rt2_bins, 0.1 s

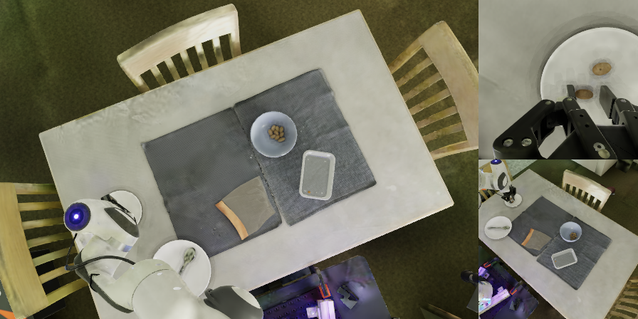R 595 387 24, 0 -1 -100, 100 8 0, 35. Camera 451 32 1294, 13 -5 -99, -38 -93 0

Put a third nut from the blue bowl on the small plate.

0 128 126 136 128 128 128 156
